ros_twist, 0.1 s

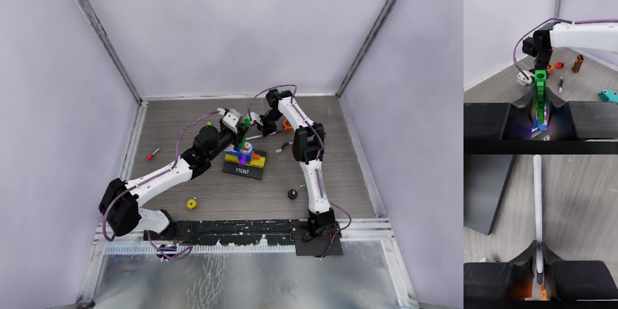R 463 -125 38, -11 48 -87, 97 23 0, 10. L 325 -19 294, 73 -68 -4, -68 -73 -2, 16. Camera -164 11 956, 49 2 -87, -1 -100 -3

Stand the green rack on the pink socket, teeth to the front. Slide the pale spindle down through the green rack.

right_twist: {linear: {x: 0.000, y: 0.000, z: 0.000}, angular: {x: 0.00, y: 0.00, z: 0.00}}
right_gripper: {position: 0.000}
left_twist: {linear: {x: 0.006, y: 0.005, z: -0.007}, angular: {x: 0.04, y: 0.02, z: 0.03}}
left_gripper: {position: 0.000}
